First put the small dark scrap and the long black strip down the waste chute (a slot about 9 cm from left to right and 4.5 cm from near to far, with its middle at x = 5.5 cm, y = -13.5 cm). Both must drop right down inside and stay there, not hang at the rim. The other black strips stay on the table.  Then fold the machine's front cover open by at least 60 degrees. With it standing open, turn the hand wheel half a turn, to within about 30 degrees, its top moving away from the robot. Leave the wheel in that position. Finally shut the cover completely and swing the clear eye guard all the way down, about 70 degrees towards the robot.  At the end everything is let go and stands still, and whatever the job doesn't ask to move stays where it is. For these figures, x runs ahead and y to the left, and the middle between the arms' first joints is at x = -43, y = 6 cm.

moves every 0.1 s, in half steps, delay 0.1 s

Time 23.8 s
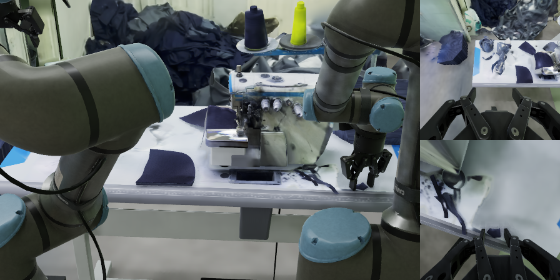C530 R597701535500600500595500531049 L389602529504588547600499494087

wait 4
R498498499500500500460
R498498499500500500460
R498498499500500500460
R498500499500500500466
R498502499500500500468
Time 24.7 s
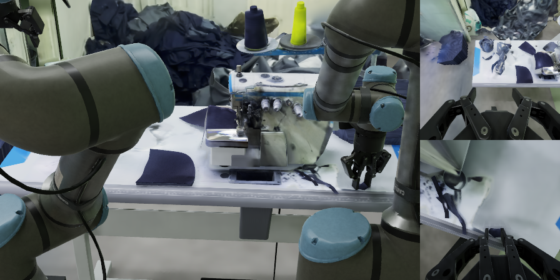C530 R597701535500600501595500531032 L389602529504588547600499494087

R498502499500500500468
R498502499500500500469
hold
R501502498500500500514
R501502498500500500508
R501502498500500500508
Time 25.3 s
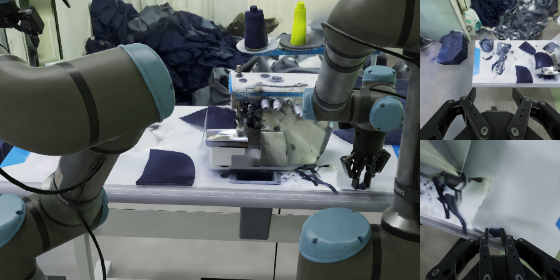C530 R596700536500600501595500531033 L389602529504588547600499494087

hold
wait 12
R500502500
hold
R500504500
hold
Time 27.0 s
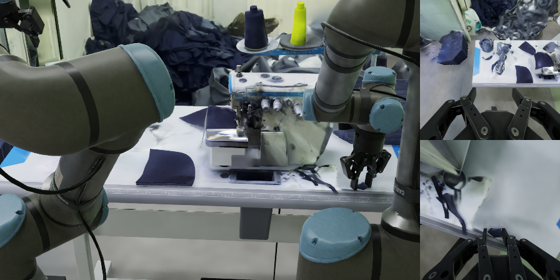C530 R596701535500600501595500531039 L389602529504588547600499494087

hold
R500500500
R500500500
hold
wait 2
R500498500500500500461
